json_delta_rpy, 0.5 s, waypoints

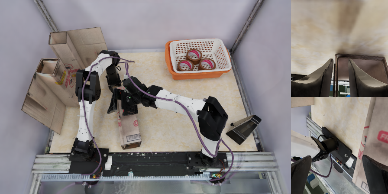R 178 152 175, 7 75 -66, 20 -66 -72, 86. L 372 205 25, -25 -5 -97, 30 -95 -2, 25. Camera -176 -26 961, 49 5 -87, 5 -100 -3

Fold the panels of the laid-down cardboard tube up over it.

{"right": {"position": {"x": 5.2, "y": -2.1, "z": 11.1}, "rotation": {"roll": 0.7, "pitch": -1.3, "yaw": -1.9}}, "left": {"position": {"x": -17.6, "y": -5.5, "z": 11.7}, "rotation": {"roll": -2.9, "pitch": 5.1, "yaw": 0.7}}}
